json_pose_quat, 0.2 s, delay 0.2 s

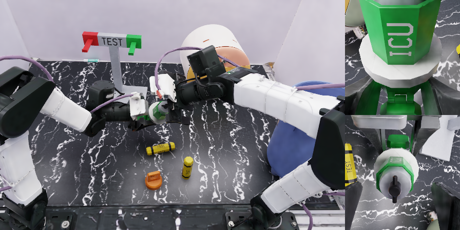R 282 -34 186, 24 76 -60, 85 13 51, 85. L 324 5 97, 21 -96 -19, -88 -10 -47, 46. Camera -254 -10 708, 69 -6 -72, -2 -100 6
{"right": {"position": [0.282, -0.034, 0.186], "rotation": [0.127, -0.502, -0.740, -0.429], "gripper": 0.085}, "left": {"position": [0.324, 0.005, 0.097], "rotation": [0.262, 0.462, -0.619, 0.578], "gripper": 0.046}}

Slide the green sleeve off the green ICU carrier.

{"right": {"position": [0.281, -0.031, 0.186], "rotation": [0.130, -0.502, -0.739, -0.430]}, "left": {"position": [0.325, 0.006, 0.097], "rotation": [0.260, 0.464, -0.617, 0.579], "gripper": 0.035}}
